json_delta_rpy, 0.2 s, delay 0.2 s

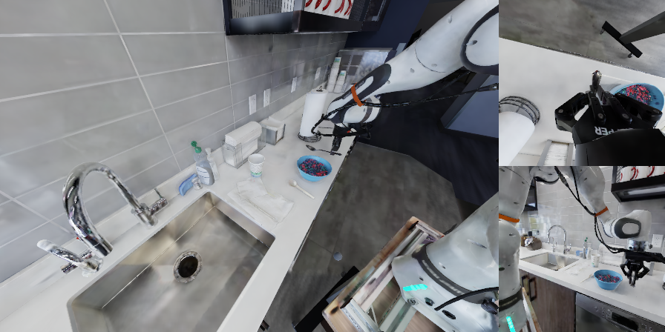R 513 -232 91, 0 -2 -100, -54 84 -1, 15. Camera 158 511 596, 66 -38 -65, -52 -85 -3

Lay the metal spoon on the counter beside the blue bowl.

{"arm": {"position": {"x": -0.2, "y": 0.1, "z": -13.5}, "grip": 0.00}}
